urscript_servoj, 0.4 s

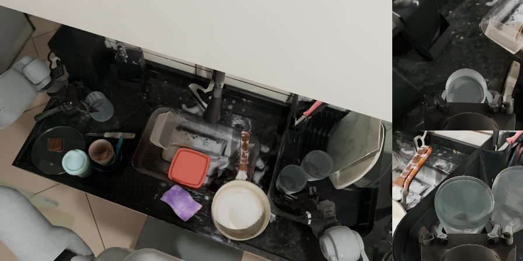R joints 30 -6 -81 120 74 -28 -8, 459 -279 77, 58 41 -71, 57 -82 0, 79. L joints 104 38 -31 -71 -78 5 51, 513 492 98, 27 -32 -91, -76 -65 0, 77. Camera 127 -51 1164, 35 13 -93, 34 -94 0
servoj([0.5319, -0.1024, -1.4124, 2.0991, 1.2994, -0.4942, -0.1354]) # right
rq_move(29) # right
servoj([1.8197, 0.6571, -0.5421, -1.2367, -1.3581, 0.0955, 0.8980]) # left
rq_move(34) # left

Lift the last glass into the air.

servoj([0.5259, -0.1023, -1.4185, 2.1014, 1.2946, -0.4821, -0.1251]) # right
rq_move(0) # right
servoj([1.8201, 0.6587, -0.5424, -1.2367, -1.3584, 0.0980, 0.8980]) # left
rq_move(113) # left
